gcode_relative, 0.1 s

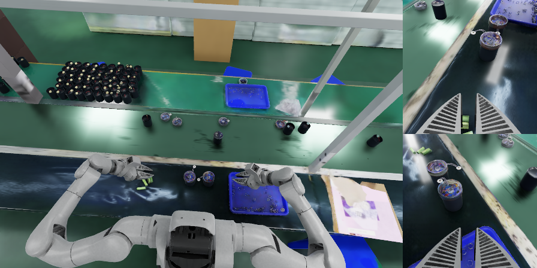R 365 -211 134, 29 54 -79, 89 -46 1, 22. L 360 271 132, 25 -57 -79, -92 -40 0, 22. Camera -129 -20 1301, 55 2 -83, 6 -100 2

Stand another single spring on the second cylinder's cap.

T1 G91 G1 X-2.9 Y-24.3 Z-9.0 A-0.2 B0.3 C-2.2 S22.6
